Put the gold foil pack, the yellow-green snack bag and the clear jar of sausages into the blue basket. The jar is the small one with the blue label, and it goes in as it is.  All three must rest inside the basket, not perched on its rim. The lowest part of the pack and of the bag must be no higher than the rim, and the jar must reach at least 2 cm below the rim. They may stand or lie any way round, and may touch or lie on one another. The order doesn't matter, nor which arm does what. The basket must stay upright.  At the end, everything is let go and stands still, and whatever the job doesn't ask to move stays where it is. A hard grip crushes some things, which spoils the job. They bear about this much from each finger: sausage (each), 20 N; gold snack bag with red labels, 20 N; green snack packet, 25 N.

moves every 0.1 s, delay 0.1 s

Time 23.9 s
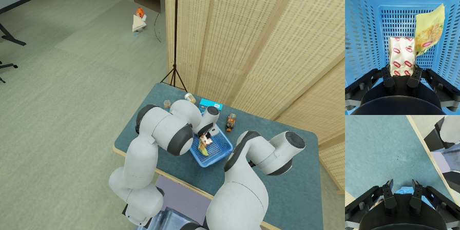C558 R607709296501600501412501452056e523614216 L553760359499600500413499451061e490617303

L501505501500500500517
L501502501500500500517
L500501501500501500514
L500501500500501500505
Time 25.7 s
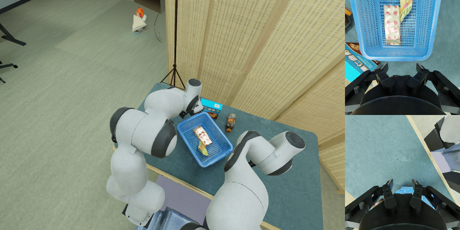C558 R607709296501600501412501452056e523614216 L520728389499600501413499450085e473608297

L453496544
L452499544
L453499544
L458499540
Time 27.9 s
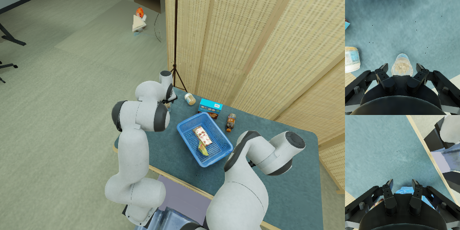C558 R607709296501600501412501452056e523614216 L486748419500600499413500451085e467624319

L499504501500500500460
L499501500500500500460
L499501501500500500460
L500501500500500500460
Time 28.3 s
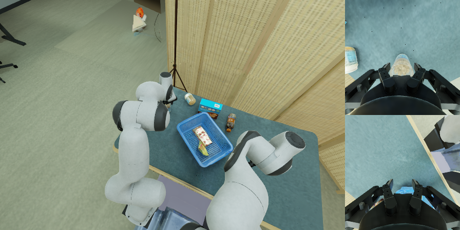C558 R607709296501600501412501452056e523614216 L486749419500600499413500451063e467625320

L500500500500500500467
L500500500500500500476
L500500500500500500480
L500500500500500500480
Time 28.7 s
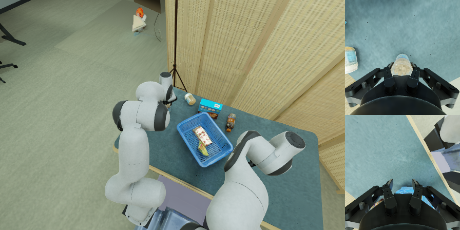C558 R607709296501600501412501452056e523614216 L486749419500600499413500451050e467624319

L503491496500500500480
L507482491
L513464482
L517454476
L518450474
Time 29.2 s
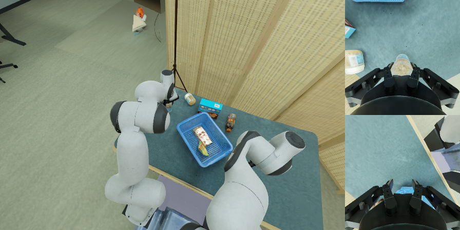C558 R607709296501600501412501452056e523614216 L490739415500600499413500451050e468619314

L518451474
L515459478
L513465481
L508477487
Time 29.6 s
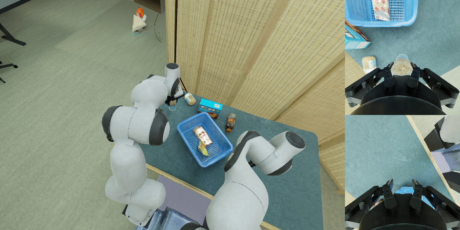C558 R607709296501600501412501452056e523614216 L498718405500600499413500451050e468609301

L506485491
L503494495
L501498498
hold
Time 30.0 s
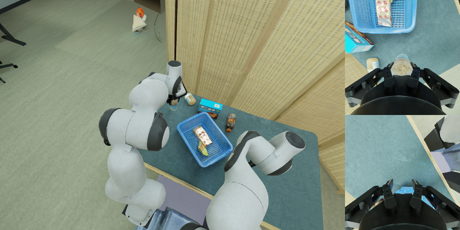C558 R607709296501600501412501452056e523614216 L500715403500600499413499451050e468606296

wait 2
L509496488
L517494477
L532491458501500501490
L538490450
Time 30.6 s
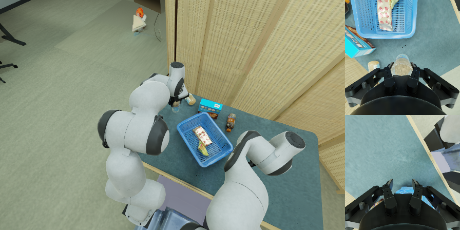C558 R607709296501600501412501452056e523614216 L507712394500600499413499451050e468604290

L541496445
L539503447
L533519454
L530528460
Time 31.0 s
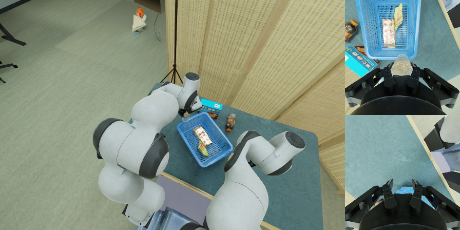C558 R607709296501600501412501452056e523614216 L524714372499600499413499451050e470601281

L520542473
L514551483
L506553495
L503548500
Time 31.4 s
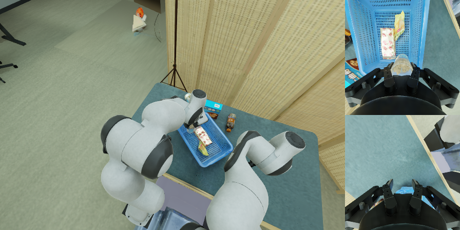C558 R607709296501600501412501452056e523614216 L530734362499600499413499451050e473603284

L501534502
L499528501
L500518501
L500512501
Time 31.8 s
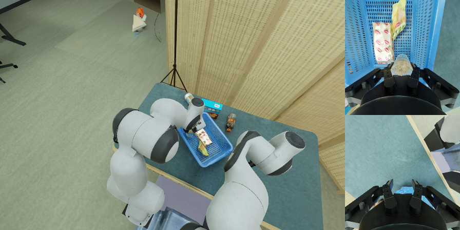C558 R607709296501600501412501452056e523614216 L530746363499600499413499451050e477606293

L501505501501500500520
L501501501501500500520
L500500501501500500520
L499500500500500501512
